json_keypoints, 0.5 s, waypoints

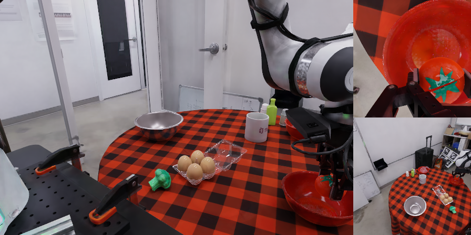R 528 -396 69, -2 1 -100, 87 49 -1, 57. Camera -16 -399 416, 73 59 -36, 62 -78 -3
{"arm": {"points": [529.7, -397.4, 189.2, 494.2, -415.0, 69.5, 561.4, -376.8, 68.9]}}

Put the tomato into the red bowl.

{"arm": {"points": [540.7, -403.2, 139.3, 524.2, -412.8, 19.4, 556.5, -394.4, 19.3]}}
